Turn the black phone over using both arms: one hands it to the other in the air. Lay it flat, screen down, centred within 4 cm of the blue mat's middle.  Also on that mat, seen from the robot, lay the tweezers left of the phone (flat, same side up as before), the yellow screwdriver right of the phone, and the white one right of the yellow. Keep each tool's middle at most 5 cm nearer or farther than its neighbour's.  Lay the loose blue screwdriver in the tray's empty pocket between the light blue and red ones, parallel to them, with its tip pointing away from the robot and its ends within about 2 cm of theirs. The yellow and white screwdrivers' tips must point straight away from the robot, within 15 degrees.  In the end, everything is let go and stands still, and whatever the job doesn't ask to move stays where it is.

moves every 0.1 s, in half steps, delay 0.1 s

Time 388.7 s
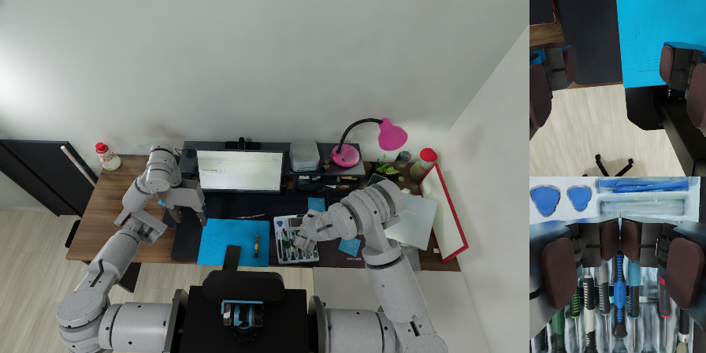C556 R534826393497595532600502503018e541650319 L419782384500600500599500484094e375737364

L500500500500500500505
hold
hold
L500500500500500500506
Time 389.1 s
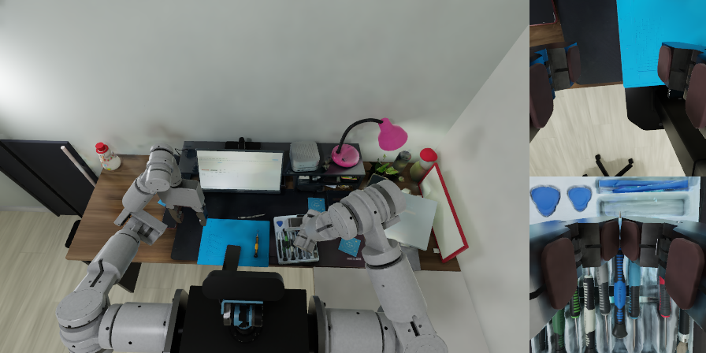C556 R534826393497595532600502503018e541650319 L419782384500600500599500484095e375737364

hold
hold
L500500500500500500507
hold
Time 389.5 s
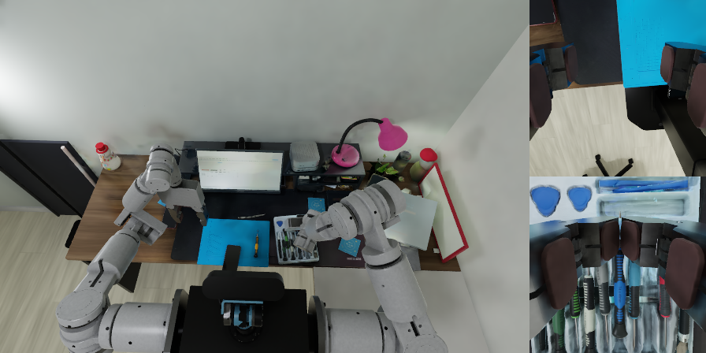C556 R534826393497595532600502503018e541650319 L419782384500600500599500484096e375737364

hold
L500500500500500500505
hold
hold
